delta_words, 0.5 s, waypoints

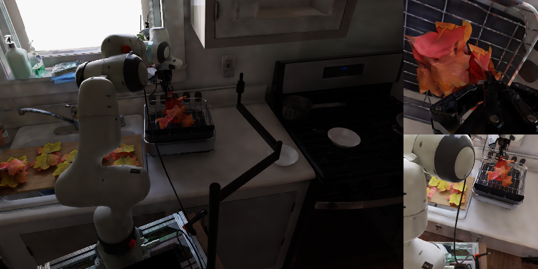R -160 775 1283, 6 100 -3, -45 6 89, 2. Camera 936, 0 61 79, 100 -1 0

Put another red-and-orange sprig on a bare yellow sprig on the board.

R left 3 up 27 near 15 tipaway 0 close 2
